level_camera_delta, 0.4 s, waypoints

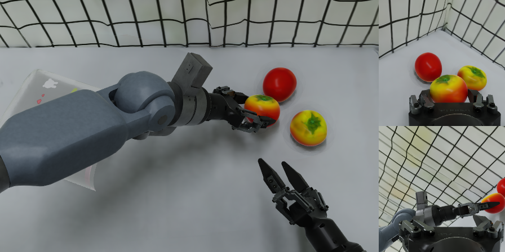R 136 761 297, -49 5 87, 54 80 26, 93. L 145 887 457, 74 62 26, 52 -28 -80, 69. Camera 941, 0 90 43, 100 0 0

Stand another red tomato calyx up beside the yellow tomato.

R500500500500500500501 L502503484531499498482
